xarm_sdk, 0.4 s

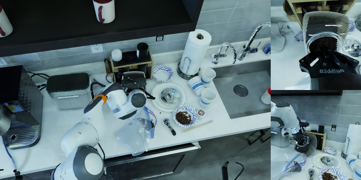R 628 168 117, 56 17 -81, 29 -96 0, 15. Camera -53 21 1251, 53 11 -84, 21 -98 0
arm.set_servo_cartesian([627.5, 167.9, 117.3, -179.7, -36.0, 16.6])
arm.set_gripper_position(143)

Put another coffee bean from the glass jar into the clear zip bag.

arm.set_servo_cartesian([625.4, 168.0, 118.4, -180.0, -35.8, 16.8])
arm.set_gripper_position(0)
